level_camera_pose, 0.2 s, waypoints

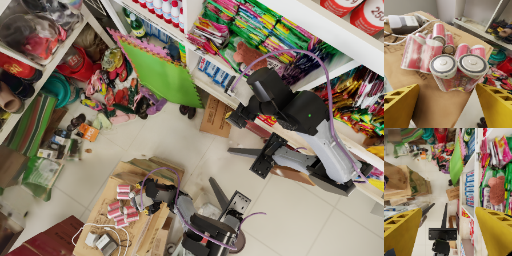R 145 648 139, -40 88 24, 53 1 85, 93. L -228 943 -235, -79 55 -27, -32 1 95, 93. Camera 962, 0 100 9, 100 0 0
R536662285460588524553501585093 L443736191421555473468501595093

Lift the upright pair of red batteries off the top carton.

L440736193419554478472497596093
